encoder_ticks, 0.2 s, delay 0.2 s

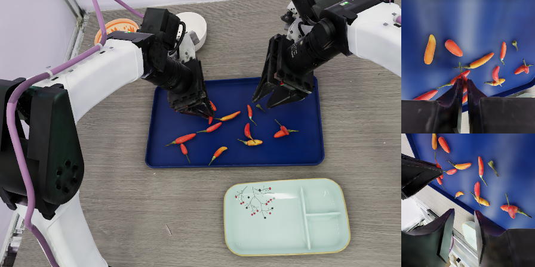R joints 29 132 111 -44 -32 39, 391 40 89, 6 65 -76, -2 -76 -65, 28. L joints -11 116 82 -39 18 -22, 392 161 45, 22 -36 -91, 9 -92 39, 7. Camera 0 0 704, 44 22 -87, 10 -97 -20
2380,3547,3309,1551,1685,2487,28,1921,3366,2987,1606,2252,1799,7

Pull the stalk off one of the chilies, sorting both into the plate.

2382,3548,3315,1548,1687,2491,28,1884,3302,2891,1772,2349,1721,4
